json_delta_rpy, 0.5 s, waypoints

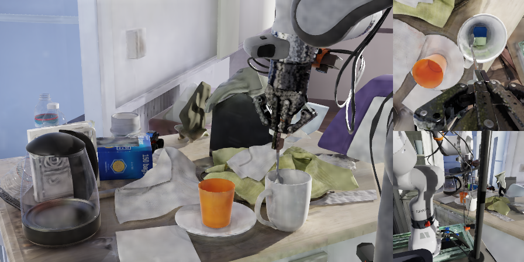R 192 -304 191, 10 -8 -99, -89 45 -12, 3. Camera 186 637 492, 17 -94 -29, -98 -17 0

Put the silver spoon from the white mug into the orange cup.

{"arm": {"position": {"x": 100.1, "y": 15.2, "z": 71.6}, "rotation": {"roll": 3.9, "pitch": 4.3, "yaw": -1.8}, "grip": 0.00}}
